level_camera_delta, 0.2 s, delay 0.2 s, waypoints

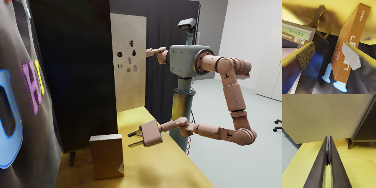R -174 478 1308, 32 34 -88, -94 0 -34, 0. L -62 548 695, -92 40 -2, 16 32 -94, 63. Camera 724, 0 34 94, 100 0 0

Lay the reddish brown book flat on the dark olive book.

R500499500500500500500 L526499429464505493505
